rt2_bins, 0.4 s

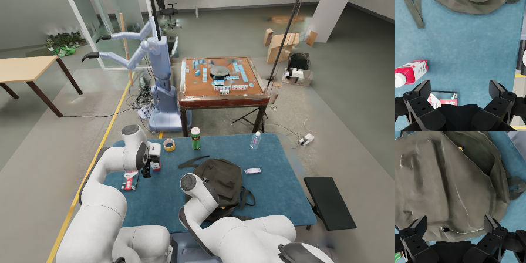R 246 -24 177, 22 -18 -96, -77 57 -28, 85. L 339 250 321, 1 1 -100, -100 -1 -1, 85. Camera -107 -6 1134, 65 -1 -76, -5 -100 -3

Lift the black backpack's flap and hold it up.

0 118 143 108 126 123 119 0 128 128 128 128 128 128 0
